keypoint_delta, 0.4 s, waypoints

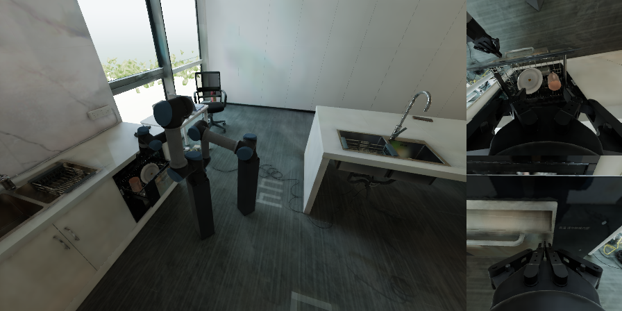R -558 1131 1399, -79 58 22, 27 0 96, 2. L -700 854 1177, -26 96 14, -47 0 -89, 84. Camera 861, 0 57 82, 100 0 0

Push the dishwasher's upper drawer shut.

R418497525501499505498499496 L500500500498500496502500504
